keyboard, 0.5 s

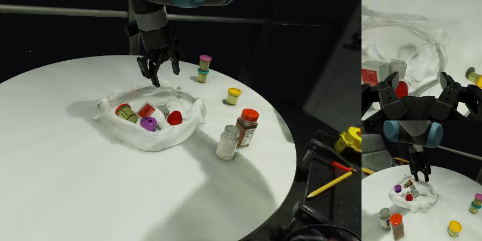R -12 257 592, 28 94 19, 70 -33 63, 68. Camera 383, 7 57 82, 99 -12 0

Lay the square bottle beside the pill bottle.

> a43 f19 s79 i3 l1
